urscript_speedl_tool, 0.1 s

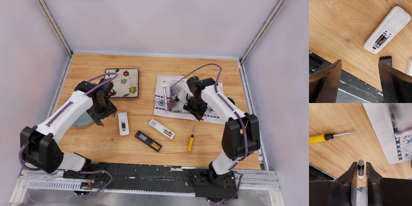R 235 834 366, 0 100 -2, 53 1 85, 9. L -215 801 339, -11 99 12, 73 1 68, 58. Camera 937, 1 88 47, 100 -1 0

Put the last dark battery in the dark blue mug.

speedl(in_tool([-0.059, 0.126, -0.007, -0.05, 0.01, 0.40]), a=5) # right
rq_move(255) # right
speedl(in_tool([0.000, 0.000, 0.000, 0.00, 0.00, 0.00]), a=5) # left
rq_move(94) # left
